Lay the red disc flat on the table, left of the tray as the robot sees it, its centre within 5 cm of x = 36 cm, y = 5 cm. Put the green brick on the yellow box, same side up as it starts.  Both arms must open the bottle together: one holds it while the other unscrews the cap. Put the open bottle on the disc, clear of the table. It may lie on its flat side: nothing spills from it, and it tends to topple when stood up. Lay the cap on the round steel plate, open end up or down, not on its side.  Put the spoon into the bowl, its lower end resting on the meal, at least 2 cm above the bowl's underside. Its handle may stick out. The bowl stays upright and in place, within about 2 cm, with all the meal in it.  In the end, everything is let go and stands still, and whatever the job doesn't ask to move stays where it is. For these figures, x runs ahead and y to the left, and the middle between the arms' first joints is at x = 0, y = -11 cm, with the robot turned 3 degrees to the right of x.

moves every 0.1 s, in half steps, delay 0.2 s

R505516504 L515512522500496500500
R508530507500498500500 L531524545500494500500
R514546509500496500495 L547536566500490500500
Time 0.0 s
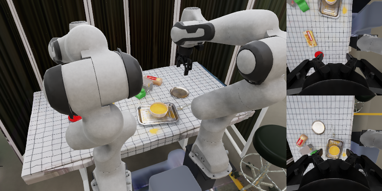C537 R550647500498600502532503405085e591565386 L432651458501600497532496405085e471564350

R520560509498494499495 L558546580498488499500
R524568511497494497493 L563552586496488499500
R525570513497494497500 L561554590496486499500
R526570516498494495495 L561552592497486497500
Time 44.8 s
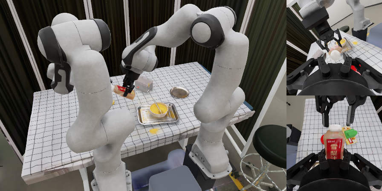C537 R466682497455588488474500596057e560560437 L450669493587545521500541409063e445561405

L505508498
L505506498
L505502498501498503460
L503498499501500503460
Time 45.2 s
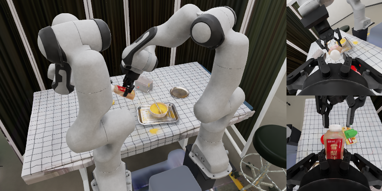C537 R466682497455588488474500596057e560560437 L451670494586546522501541409063e445561405

L501496498501500503460
L499494497502500501460
L497494497502500501464
L497494497502500501464
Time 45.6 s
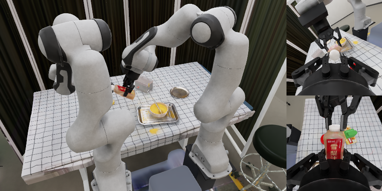C537 R466682498455588488474500596057e560560437 L451671494586546522501541409037e446561405

L497494497502500501464
L499494497
L501496498
R503502499
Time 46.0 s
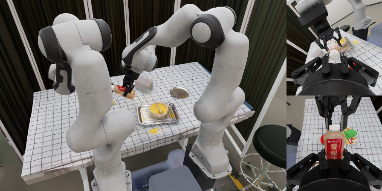C537 R466682498455588488473500596057e560560437 L451671493586547522501541409037e446561405

R504502499
R504504499 L501498498477488494490
R504504499 L501498498452474487490
R504504499 L501498498416456479490
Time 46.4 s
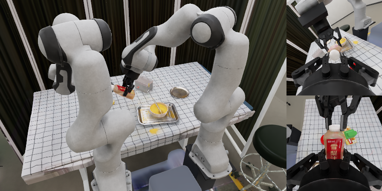C537 R466681497455588488473500596057e560560437 L451671493585547523502541409037e446561404

R504504501 L500498500393444472490
R506504502 L499498502382436468490
R506504502 L499498502375434468490
R506504502 L499498502374432467490
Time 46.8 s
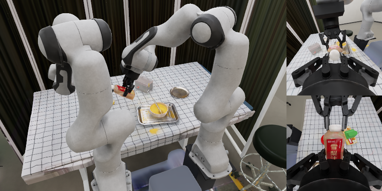C537 R466681497455588487473500596057e560560437 L451671493585547523524503403037e446561404

R508504503 L499498502374432467490
R508504503 L499498502374432467490
R508504503 L499498502374432467490
R505502504 L502498501374432466490
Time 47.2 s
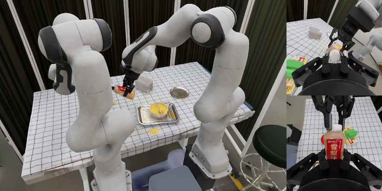C537 R467682497455588487473501596057e560560437 L451671493585547523549442435037e446561404

L504500501374434466490
R499498502 L506500500374434466490
R499498502 L506500500374434466490
L506500500374434466490
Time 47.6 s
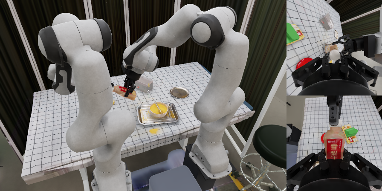C537 R468683498455589487474501597057e561560437 L450671493585547523548412502037e446561404

R497496501 L506500500374434466490
R495496502 L506502500374434466490
R495496502 L504502499372432465490
R495494502 L504504499386440468490
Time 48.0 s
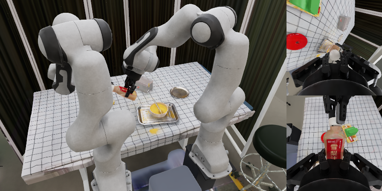C537 R469683498456589487475502597057e561560437 L451670493585547523521429567037e447561404

R495494502 L504504499398446472490
R495494502 L499502497431464479490
R494494504 L495498496460480488490
R495494502 L485494495479492493490
